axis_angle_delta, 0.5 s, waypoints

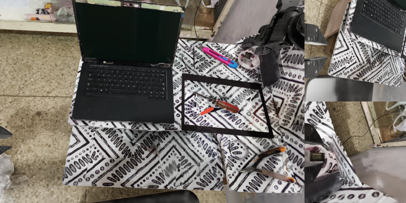R 616 -482 123, 44 -23 -87, -45 -89 1, 38. L 301 311 193, 8 -57 -82, -99 -14 0, 26. Camera 156 29 685, 41 -15 -90, -12 -99 11

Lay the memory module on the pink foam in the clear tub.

right position: -4.7 5.2 3.9; rotation: -0.43 -0.90 -0.03 6.1; gripper: 3.8
left position: 0.0 0.0 0.0; gripper: 2.6
